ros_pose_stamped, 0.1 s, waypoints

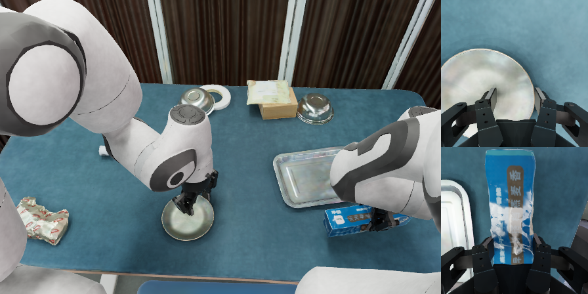R 291 -354 90, 0 0 -100, -98 -19 0, 45. L 350 54 18, -2 0 -100, 75 -66 -2, 50. Camera -113 -39 819, 63 4 -77, 4 -100 -2
right_pose: {position: {x: 0.2913, y: -0.3538, z: 0.0896}, orientation: {x: -0.772, y: 0.636, z: -0.002, w: 0.000}}
right_gripper: {position: 0.0448}
left_pose: {position: {x: 0.3503, y: 0.0539, z: 0.0185}, orientation: {x: -0.910, y: -0.414, z: 0.009, w: 0.006}}
left_gripper: {position: 0.0502}

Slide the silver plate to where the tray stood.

right_pose: {position: {x: 0.2925, y: -0.3525, z: 0.0892}, orientation: {x: -0.773, y: 0.635, z: -0.001, w: -0.002}}
right_gripper: {position: 0.0060}
left_pose: {position: {x: 0.3437, y: 0.0581, z: 0.0288}, orientation: {x: -0.913, y: -0.407, z: -0.002, w: -0.007}}
left_gripper: {position: 0.0500}
